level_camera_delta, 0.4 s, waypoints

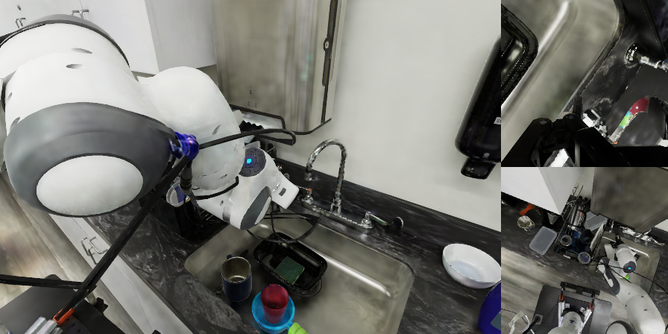R 71 510 682, 24 74 63, -8 -63 77, 67. Camera 742, -2 51 86, 100 4 0

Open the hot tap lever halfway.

R519467545535532531501
